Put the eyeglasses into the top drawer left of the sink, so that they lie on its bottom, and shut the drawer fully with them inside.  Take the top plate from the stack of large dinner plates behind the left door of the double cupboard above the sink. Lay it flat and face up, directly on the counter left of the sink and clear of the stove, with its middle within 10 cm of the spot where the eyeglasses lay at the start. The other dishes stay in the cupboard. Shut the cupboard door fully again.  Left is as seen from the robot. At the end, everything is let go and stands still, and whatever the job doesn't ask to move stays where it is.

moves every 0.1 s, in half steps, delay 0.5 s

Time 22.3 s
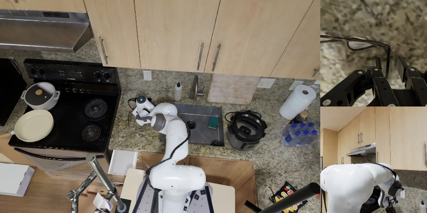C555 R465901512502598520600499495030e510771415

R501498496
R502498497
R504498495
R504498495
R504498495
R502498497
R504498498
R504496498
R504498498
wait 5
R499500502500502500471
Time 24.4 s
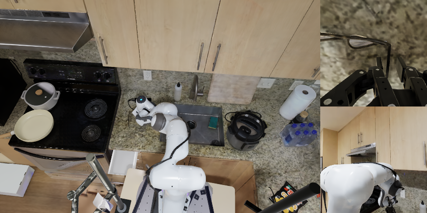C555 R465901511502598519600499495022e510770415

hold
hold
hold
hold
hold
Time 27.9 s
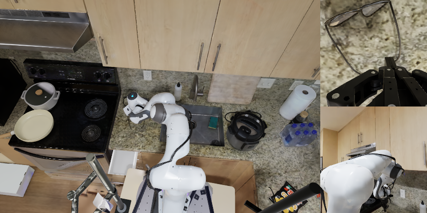C555 R454881497504599513597499475001e510745416

R515508524503484500506
R529518547506468499515
R539528565507456500507
R546538578508450503521
R551546584509446504512
R541558574508456506515
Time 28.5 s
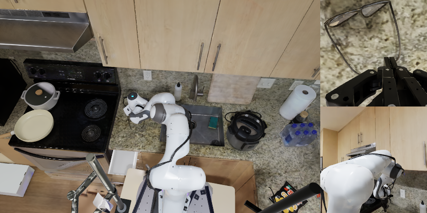C555 R454881498504599514597499476008e510746416

R527566561505466506507
R508572542504478505500
R497574530502488507500
R492566524501496506500
R491558521e469582484
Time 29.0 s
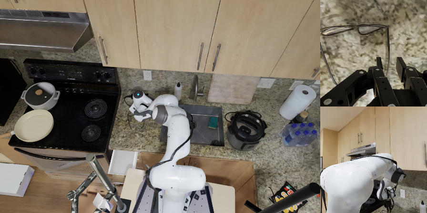C555 R462884509501598519600498504029e513753417

R491550518
R495542516
R499534514
R506528512
R508520509
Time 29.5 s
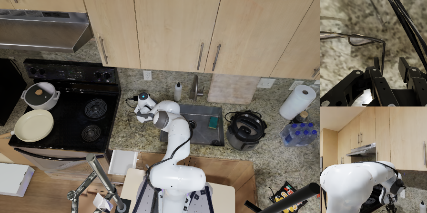C555 R465896515497598520599500516034e513768416

R509514504
R508510503
R507508500
R506506499
R507508498
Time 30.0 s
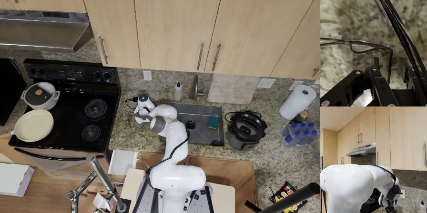C555 R463902517496598521599501516034e509776413

R505506496
R504506495
hold
hold
hold
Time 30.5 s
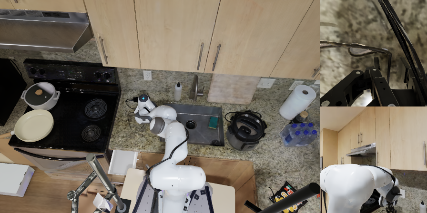C555 R463902518496598522599501516034e508778413

hold
hold
hold
hold
R502498497
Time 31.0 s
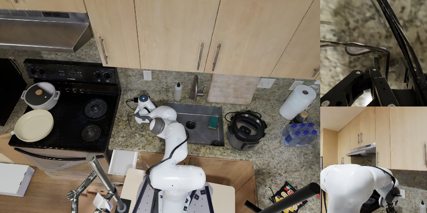C555 R464903517496598520599501515034e508779412

R502496497
R503492492500500500493
R504488491500500500493
R503488490500500500493
R503486490
R504486491501500498474
R504486491501500498475
R505488494503500500479
R506488495503500500488
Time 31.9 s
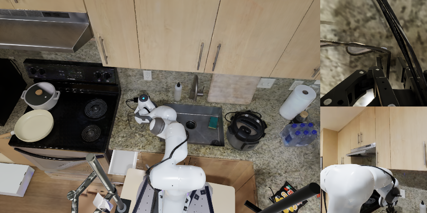C555 R464903517496598520599501515027e508779412

R506490495503500500495
R506490495503500500495
R506492492501502498495
R503498490
R498504486
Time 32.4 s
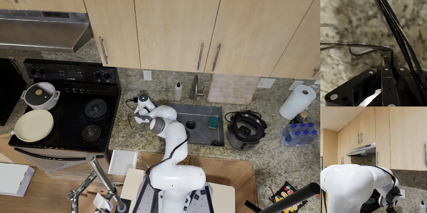C555 R463903516496598519599501516006e508778413

R494506488
R496506492
R497504498
hold
R499500504
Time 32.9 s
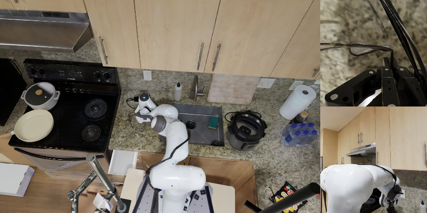C555 R465901517496598521599501515005e510776414

R499500504
R499500504
R499500504
R499500504
R499500504
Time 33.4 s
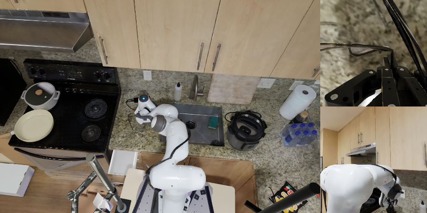C555 R464901515496598520599501515005e510775414

R499500504
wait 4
R498504499
R500504500
R501504498
R503504500
R501504498
R501504498
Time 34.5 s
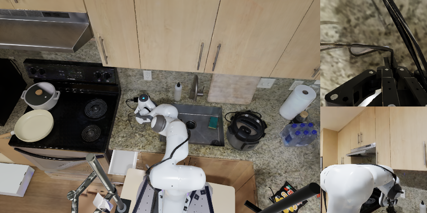C555 R464901516496598521599500515005e510775414

hold
hold
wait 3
R498494499
R500488497
R498478496
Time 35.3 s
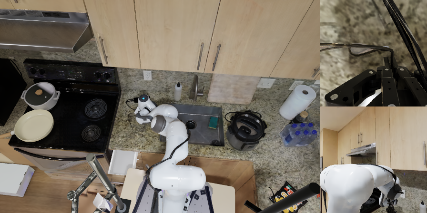C555 R464901516497598521599500515005e510775414

R498466493
R496464492
R497466488
R501474486
R505482484
R508486483
R509488484
R509488484
R507490485
R502498481
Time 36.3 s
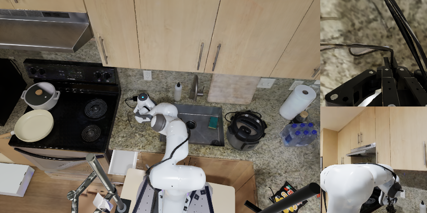C555 R463898517496598521599500515005e510772415

R496506479
R491510483
R490510490
R492506497
R498502503
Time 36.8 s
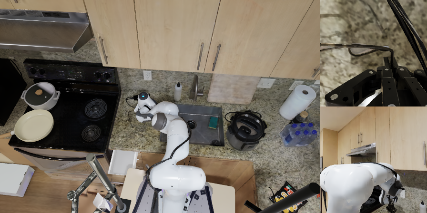C555 R465895517497598522599500514005e511770415

R500500507
R500500507
R500500507
R501500506
R501500506
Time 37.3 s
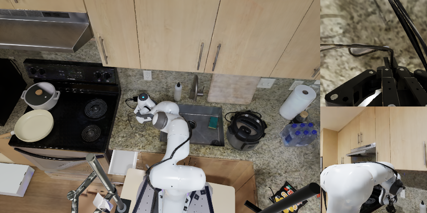C555 R464896514497598520599500515005e512768416

R501500506
R499502504
hold
R497504500
R497504500
R497504500
R497504500
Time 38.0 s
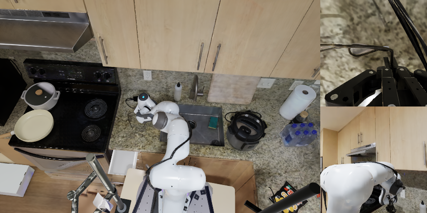C555 R464896515496598520599500515005e512768416

R497504500
R498490496
R496474492
R493444482
R491416473500502500495
R478406440494516501495
R472406408490528500495
R463426374486542499495
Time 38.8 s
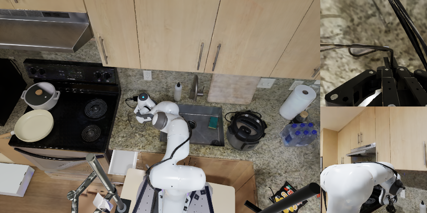C555 R464896515496598521599500515005e512768416

R460446351484552495495
R459460340480558493495e457370484
R458464337482562491495
R459464340479564491495
R461460344479566491495
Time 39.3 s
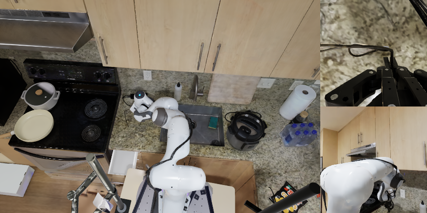C555 R457886511496598521600503507005e511757417

R462458345479568491495
R465458348482568491495
R464460349482566491495
R464462349482566491495
R464464349482566491495
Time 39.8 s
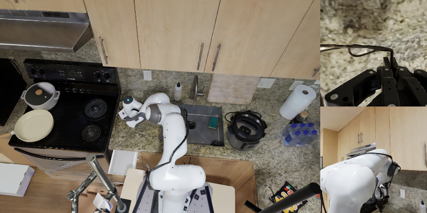C555 R443882487502599511596502471005e503742415

R464464349483566489495
R468466347484566488495
R471468347485564483495
R478472345487564480495
R484476347490564477495
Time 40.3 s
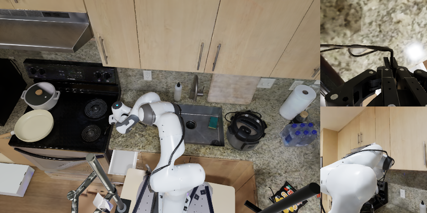C555 R430879463505600499576495435005e495733411

R501484347494560468495
R517492352499558459495
R541504360504552448495
R558512368511546440495
R568518381512540439495
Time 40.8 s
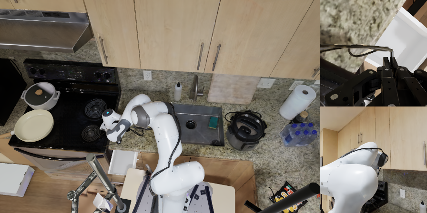C555 R419877438507599488543486411005e485727406

R573520392512536439495
R560516418509528452495
R548514444506522462495
R532506471503516477495
R524498488499510484495
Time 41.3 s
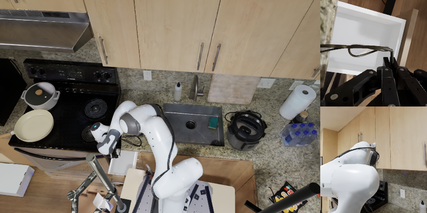C555 R419881412528595483507481402005e472726398

R519494495497508490495
R518490493496506492495
R516490489496504495495
R515492487496504495495
R513492490496504495495
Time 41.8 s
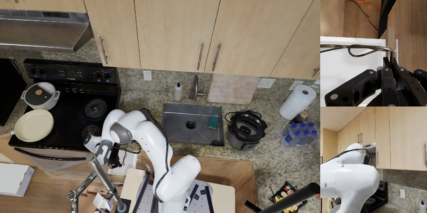C555 R426885399548587484490488401005e461729391

R509494492
R506494495
R501496498
hold
hold
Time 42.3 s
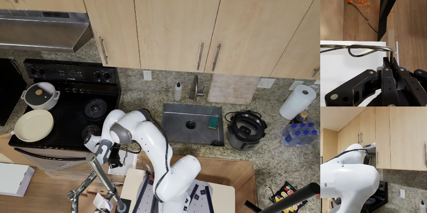C555 R427885399549585483487488402005e461730391

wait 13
R504516495499500502495
R505532494498500503496
R509562492494502505496
R507592490491504508496
R506616495493506510496
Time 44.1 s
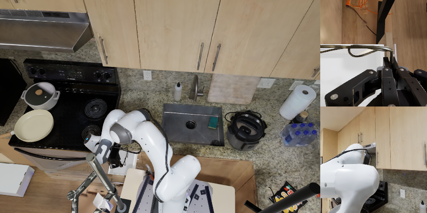C555 R428884398550584482486487402005e461730391

R505628504493506510496
R499626514498506509496
R495620524504504508496
R490610530508502506496
R490604533512500504496
R489596534513498503496
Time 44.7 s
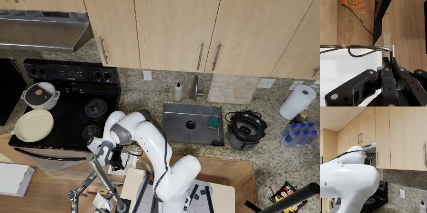C555 R431892395550584478485484402005e461735392

R489592534516496502496
R492586537519496505496
R494580541521498506496
R499572544521498509496
R500566546523500510496
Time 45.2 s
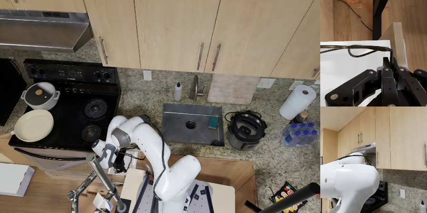C555 R432908397547585477482484403005e459749394

R502560547523500513496
R502556547523500513496
R503554545523500513496
R504554544521500511496
R504554538521500511496
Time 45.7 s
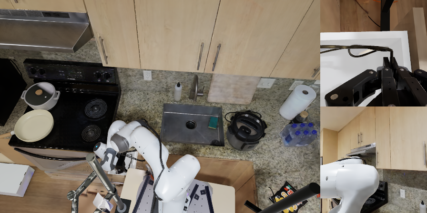C555 R432918401546587483483490402005e457757392

R503554535520500510496
R502554527517498508496
R498552519514498505496
R496548515511498506496
R496542512509498504496
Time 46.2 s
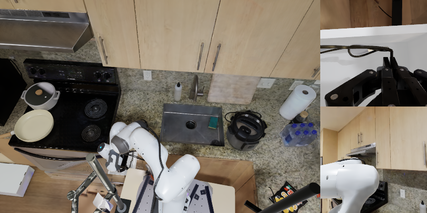C555 R433924408540591491482498402005e457760392

R496534512508498503514
R496530512508498503513
R496526512508498503512
R497524510508498503500
R498524509508498503500
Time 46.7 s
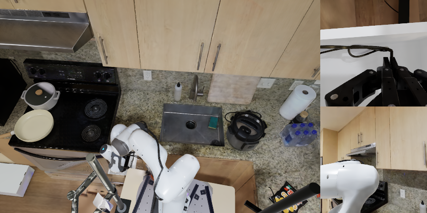C555 R434929411537593495482502402005e457763391

R501524506506498502500
R500518503
R500510503
R498502503
R498496503
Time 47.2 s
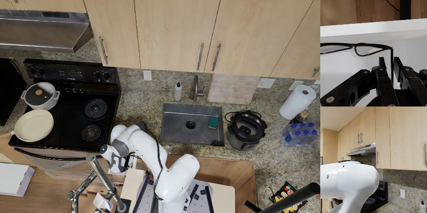C555 R433930412537593496482503402018e457765391

R499494502
R500496500
R503496500
R503496500
R503496500
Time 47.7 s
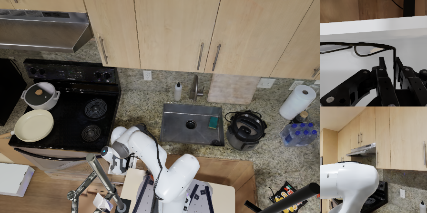C555 R433934412536593499483505402018e457768390

R503496500
R503496500
R501496498
R502496497
R502496497
R502496497
R502496497
R502496497
R502496497
R501496498
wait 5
R497490500
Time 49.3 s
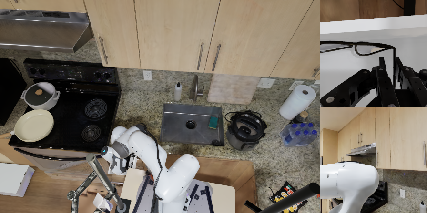C555 R433933412536593499483505402018e457767390

R493478500
R488444493492492501500
R484414488482484501500
R487380475465466503488
R491358466451454505488
R493362450445438503486
R494376435445428503495
R485416411453418502495
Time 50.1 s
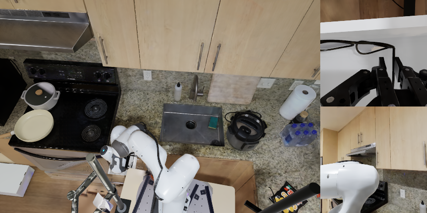C555 R432930412536593499484505401018e457764391

R476452393459412501500
R469482383464408500500
R464496382469406501500
R459504388472404501500
R457508392472404501500
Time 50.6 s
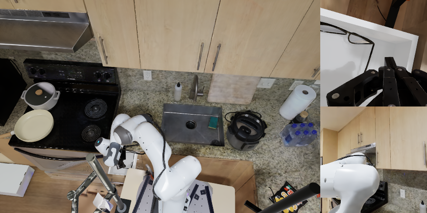C555 R429908405539591485516478404001e462747397

R457528402472406501500
R460546411470408500500
R468584440470416500500
R474618465468426499500
R479636491474444498500
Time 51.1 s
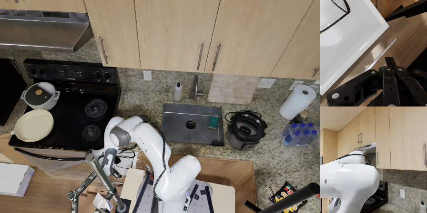C555 R424902383546588491564460434001e458744392

R482642507478460499500
R483624525486476499500
R485602536492486501500
R485570546496492502500e497568480
R484546551498494503500e497542485
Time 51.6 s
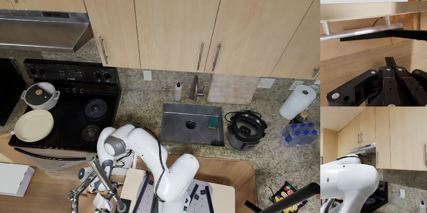C555 R420910368549587503586452484001e450751384

R485530556502498504500
R482522559506502505500
R486522580523508510500
R490522608539512515500
R494520636554516518500
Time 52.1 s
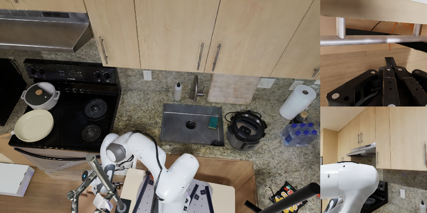C555 R421926372550586503587450498001e450767382

R495514652563514520500
R495508658565516520500
R494506656565516520500
R492504655565516520500e476530446
R491504654567516521500e478544446
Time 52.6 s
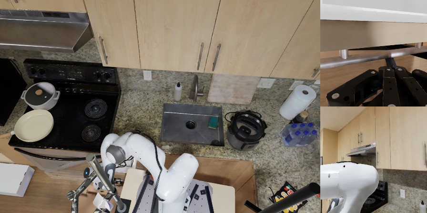C555 R422928384548587510587453488001e450768381

R489508653568516519500
R487510651568516519500
R487514626549508515500
R486516600531502511500
R486518580517498508500
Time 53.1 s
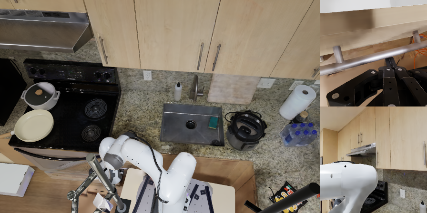C555 R424928408544582537588470463001e446768375

R488516569509498504500
R488518561505498504500
R492518560
R494520551
R494520544
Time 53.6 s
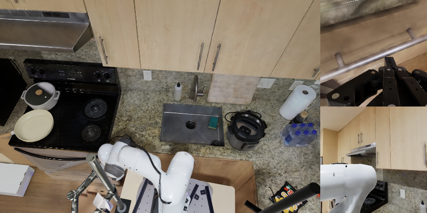C555 R425927429542571557586490449001e445774370

R493520532
R492520524
R491520521
R491520521
R491520521
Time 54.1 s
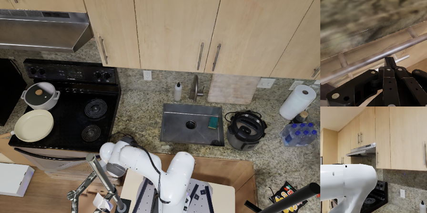C555 R425927437541570558585493448001e446776372

R491518521
R491518521
R491518521
R494514505493494500500
R494510488484496501500
R494496455467496500500
R490484422452498501500
R488430410444500500514
R487376412444502500509
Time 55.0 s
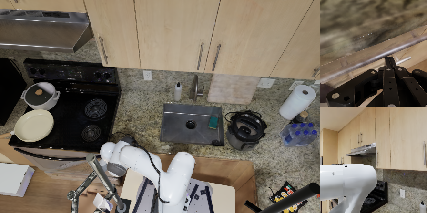C555 R425928438541570558585493448001e447777373

R493322434450500500516
R500288447454500500508
R523278473463500499514
R548280489468500499506
R571294512477498497507
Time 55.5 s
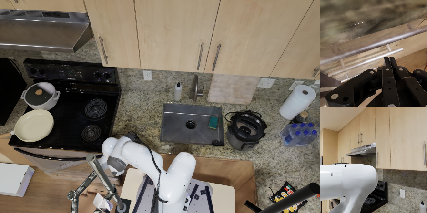C555 R426927433542578547586481454008e449771378

R585306524481498498500
R590320536486500499500
R592330545487500500500
R590336551492500501500
R587340554493498502500
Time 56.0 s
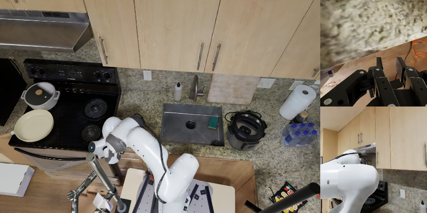C555 R426895435542585531587471459027e455739388

R586342556493498502500
R585342557495498504500
R583340556
R584340554498498503500
R585340547500498503500
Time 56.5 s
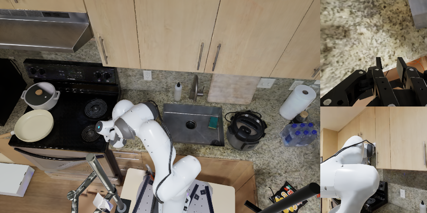C555 R443865452544586528587468462028e471714391

R584340542502498504500
R584340532505498504505
R585338527506498505505
R587336518508498506500
R586336513510498507500
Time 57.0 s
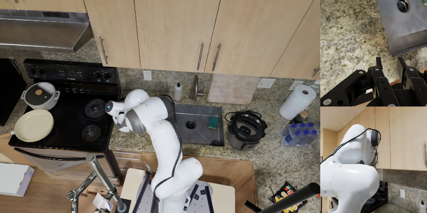C555 R461838470543585528587468463028e486698387

R585336504510498507500
R584338499511496509500
R583340490514496508500
R582342485516496509500
R579344480519494512500
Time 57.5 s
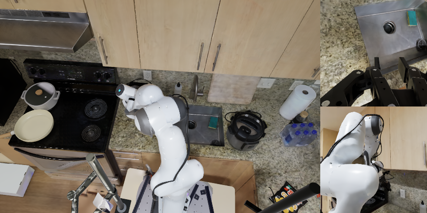C555 R481809484544583534587470461034e498686376

R578346477520494513500
R577346471523494513500
R576348467523492513500
R574348466523492513500
R572350465524492511500e528494378
